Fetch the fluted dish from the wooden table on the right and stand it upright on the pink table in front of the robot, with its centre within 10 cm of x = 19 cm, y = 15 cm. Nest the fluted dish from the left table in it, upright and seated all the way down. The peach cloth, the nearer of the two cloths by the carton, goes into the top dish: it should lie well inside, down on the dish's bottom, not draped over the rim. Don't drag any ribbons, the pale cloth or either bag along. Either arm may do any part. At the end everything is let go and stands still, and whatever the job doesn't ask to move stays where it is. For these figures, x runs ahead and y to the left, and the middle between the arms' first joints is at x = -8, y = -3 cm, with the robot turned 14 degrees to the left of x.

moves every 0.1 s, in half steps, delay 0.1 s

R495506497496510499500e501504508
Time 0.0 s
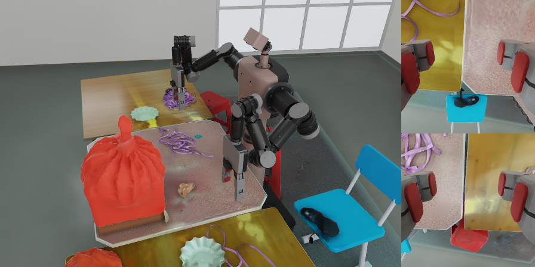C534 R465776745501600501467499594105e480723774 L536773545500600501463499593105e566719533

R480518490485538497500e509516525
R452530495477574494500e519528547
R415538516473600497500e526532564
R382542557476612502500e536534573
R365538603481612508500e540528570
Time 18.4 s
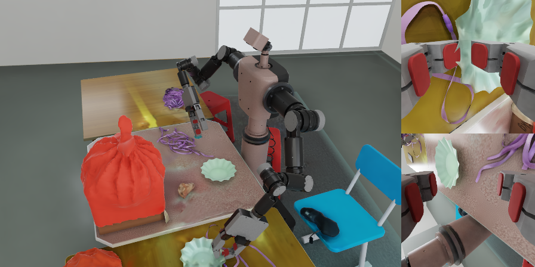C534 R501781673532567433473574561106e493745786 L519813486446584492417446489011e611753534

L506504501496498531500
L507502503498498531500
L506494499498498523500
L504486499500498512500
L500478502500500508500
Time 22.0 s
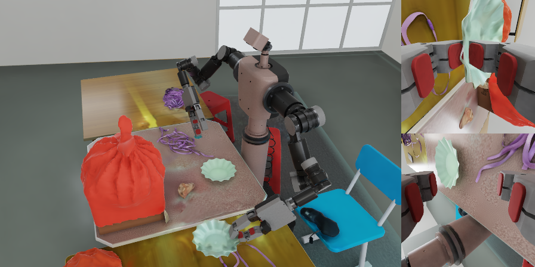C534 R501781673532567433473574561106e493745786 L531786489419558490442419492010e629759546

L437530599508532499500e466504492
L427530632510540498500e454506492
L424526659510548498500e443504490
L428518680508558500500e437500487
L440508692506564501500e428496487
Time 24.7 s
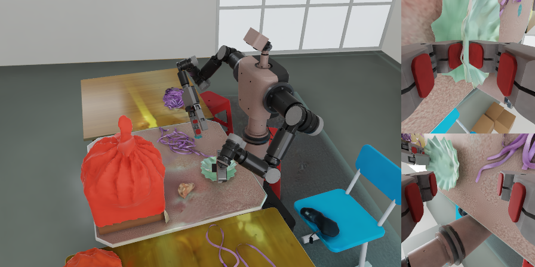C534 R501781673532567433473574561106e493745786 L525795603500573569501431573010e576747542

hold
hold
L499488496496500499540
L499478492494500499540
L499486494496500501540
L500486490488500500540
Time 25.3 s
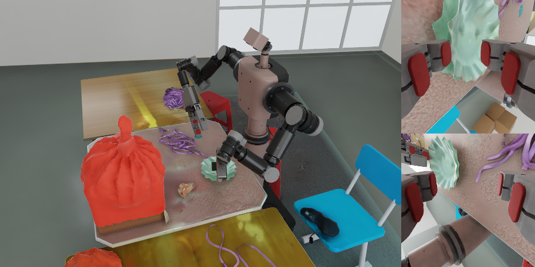C534 R501781673532567433473574561106e493745786 L525793601501574567500433574060e574745542

L499480486480500500537
L499486492488500502521
L499486492490500502505
L499480486484500499500
L498486490490500500500
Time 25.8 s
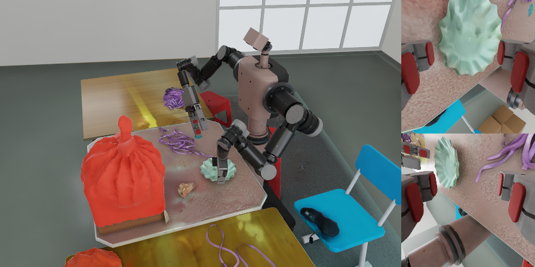C534 R501781673532567433473574561106e493745786 L525789599501582557500443582106e571741541

L499486494496500501500
L500478490496500501500
L499486492
L499484496
L501476494
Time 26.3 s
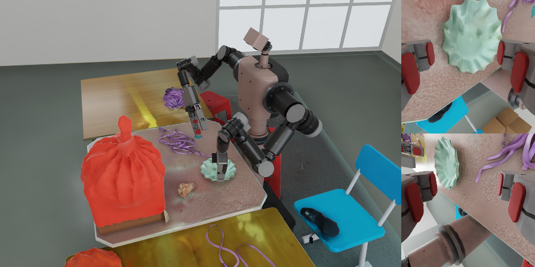C534 R501781673532567433473574561106e493745786 L525784597500585553501447585106e568737541

L499486496
hold
hold
hold
L494504503499498496500e493498505
L480516514496488489500e481494518
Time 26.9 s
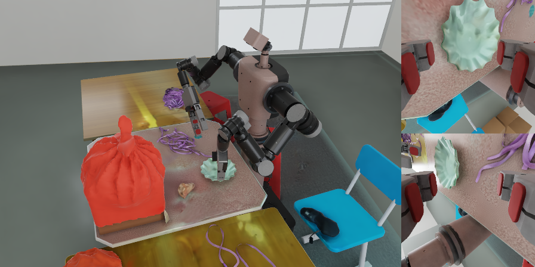C534 R501781673532567433473574561106e493745786 L525782596501585552500448585106e566735541

L462532525490476479500e466490535
L449548530481468475500e453484552
L440560526473462475500e445478567
L433566513461458479500e444470580
L426562496451456487500e445460588
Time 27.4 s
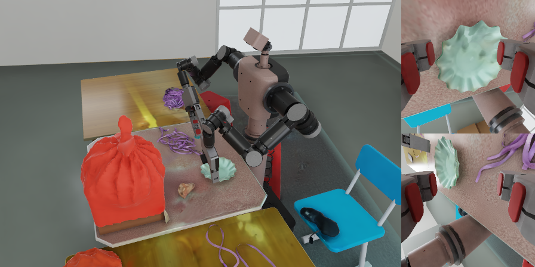C534 R501781673532567433473574561106e493745786 L512795601505593537464467587106e556731553

L416544477445458498500e452454592
L409520460445462510500e462452591
L404492453447468522500e475456582
L410470456454474525500e483460572
L427460467466484525500e490468557
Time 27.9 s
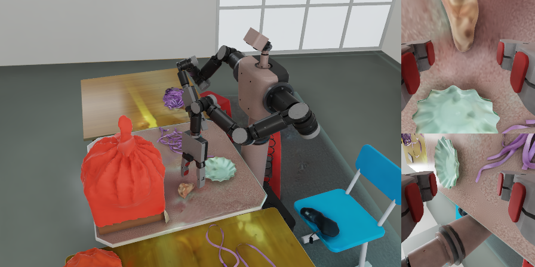C534 R501781673532567433473574561106e493745786 L487801592492599488432503573106e545720575

L454470480481492516500e496484531
L485490495493498505500e498492513
hold
hold
hold
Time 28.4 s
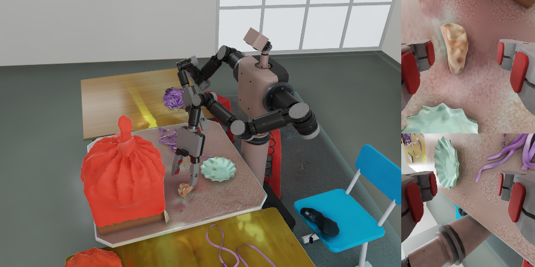C534 R501781673532567433473574561106e493745786 L479796588483595475428505569106e544716582

hold
L502524487502490500500e502508498
L507566460502470500500e505526493
L512574453500468500500e507530493
L510538476498486498500e504516497
L503508495
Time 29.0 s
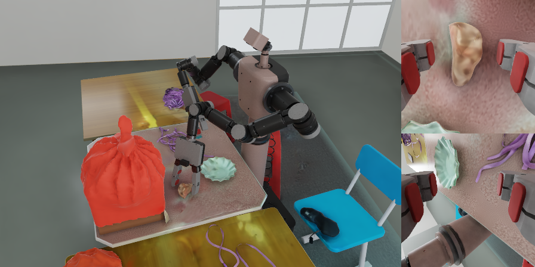C534 R501781673532567433473574561106e493745786 L480807581488596473417505556106e545720581

hold
hold
hold
L498500500500502500495
L498500500500502500495
L498500498500500500489
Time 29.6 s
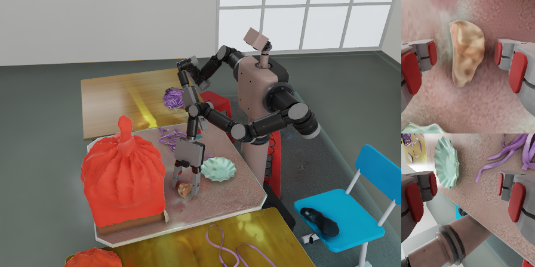C534 R501781673532567433473574561106e493745786 L481808581488596473417506556099e545720582

L496500499500500500489
L498498500499514496489
L500496500497528493489
L498498500497530493489e503506504
L498500500497530493489e503508506
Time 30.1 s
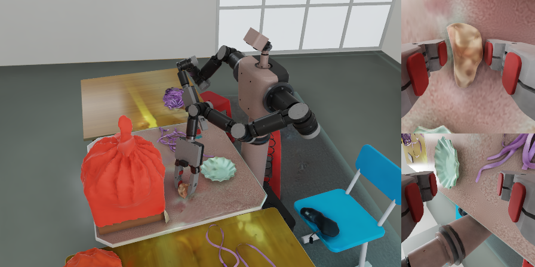C534 R501781673532567433473574561106e493745786 L480807581488595473426509566061e545719582

L501502504497530493489
L500500500497530493495
L500502498496530491489
L500502500496530491489
L500500500497528493500
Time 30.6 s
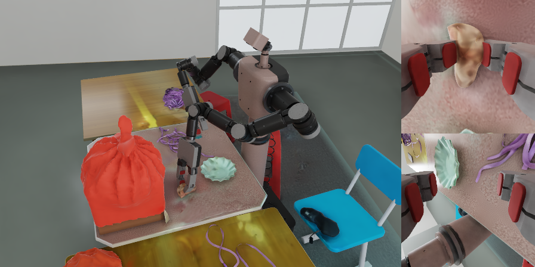C534 R501781673532567433473574561106e493745786 L480807581488596473449517584033e545720582

L500500500497530493494
L500500498497516494495e501506506
Le502506510
hold
hold
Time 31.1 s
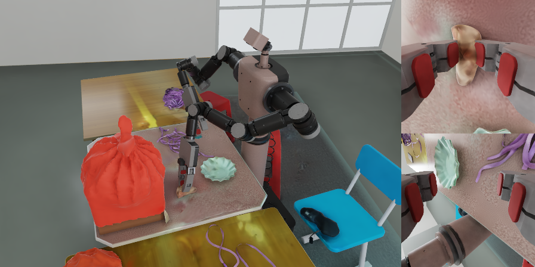C534 R501781673532567433473574561106e493745786 L479807581488595473463521591026e545719583

hold
hold
L500504502500502500495
L500508500500502500495
L500506500500500500505
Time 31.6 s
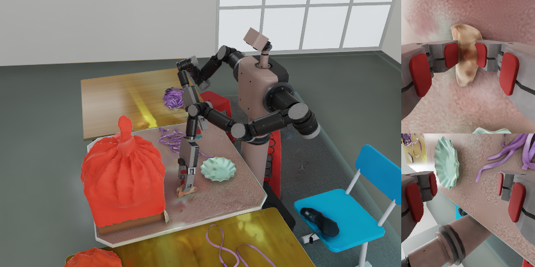C534 R501781673532567433473574561106e493745786 L480808581488596473464521591021e545720583

L500504500
hold
L500502500
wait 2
L502494500
L504488499
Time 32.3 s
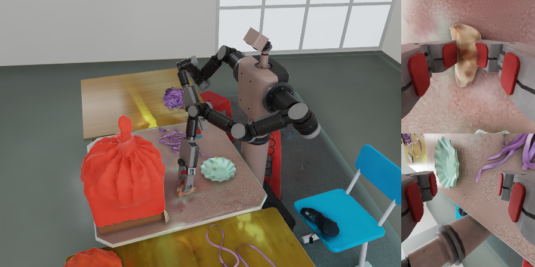C534 R501781673532567433473574561106e493745786 L479808581488595473464521591021e545720583

L504480501
L504476501
L504474499e502502498
L506474499e502502498
L502484502
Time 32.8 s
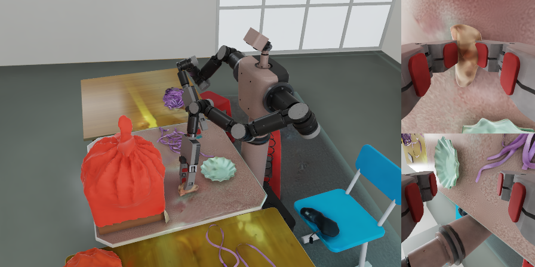C534 R501781673532567433473574561106e493745786 L481803581488595473464522591021e545720582

L502484502
L506476501
L502484500
L498484500
L500476500
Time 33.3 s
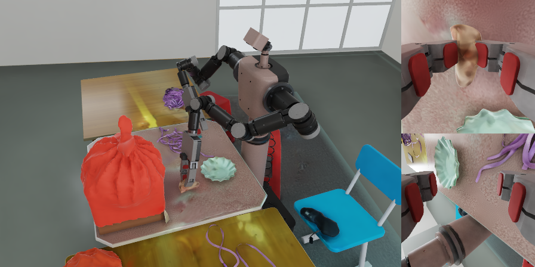C534 R501781673532567433473574561106e493745786 L482798581488595473464521591021e545718582

L500482500
L498482500
L498476500
L500484500
L500496500
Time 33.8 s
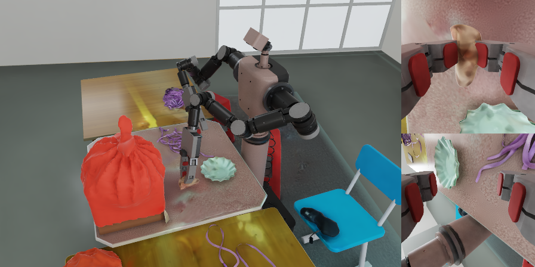C534 R501781673532567433473574561106e493745786 L482793581488595473464521591021e544715582

hold
hold
hold
L501500506502502500500e502504498
L508500523506510499500e501508496
L521502545507518495500e503516495
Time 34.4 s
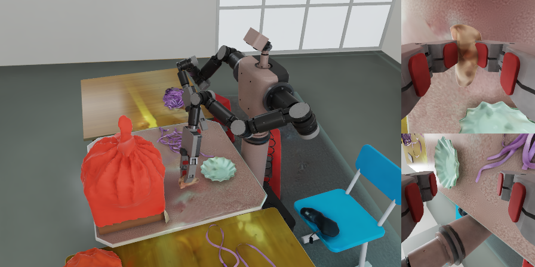C534 R501781673532567433473574561106e493745786 L483792582487596474466520592021e544715582

L532504561511526492500e504518499
L542502573513534492500e505526495
L552502580513542492500e507530495
L559498578515546493500e507532493
L569494573515548493500e509534494
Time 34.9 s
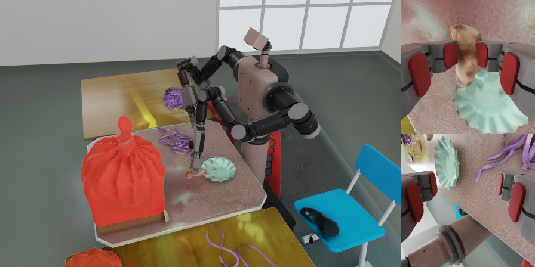C534 R501781673532567433473574561106e493745786 L494792601489599489498511599021e546721581

L571494564511550494500e510532498
L569492554511550496500e510530498
L565492541510546498500e509528496
L558494530508540499500e509524496
L547494522506534501500e508520499
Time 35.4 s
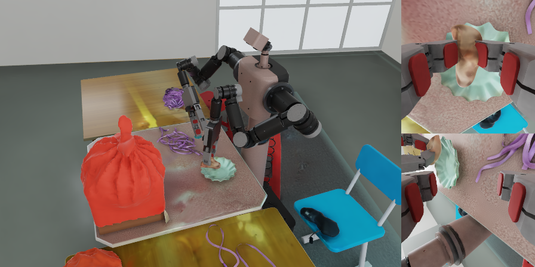C534 R501781673532567433473574561106e493745786 L513790616491600504543500590021e548729580

L533494514504526501500e506514501
L520496508502514500500e502508502
L509500502e500502500
hold
hold
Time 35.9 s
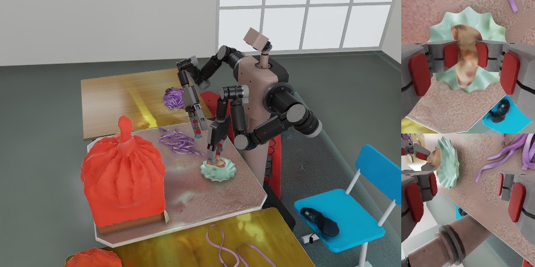C534 R501781673532567433473574561106e493745786 L519789618492599508557498582021e550733579

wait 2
L502524502e507518495
L513570506e526550485
L522578508e529556482
L517540503e517528491
L506508499
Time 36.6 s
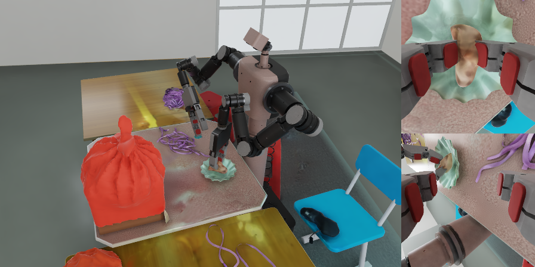C534 R501781673532567433473574561106e493745786 L522801619493599508557498582021e553740577

hold
hold
hold
L500494500500500500540
L500488500500500500540
L498480500500500502540
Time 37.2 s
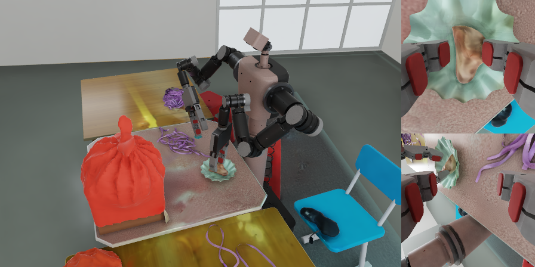C534 R501781673532567433473574561106e493745786 L522801619493599507557498582056e553740577

L498474500500500502540
L500472500500502500526
L500472500500502500510
L500482500
L504484499
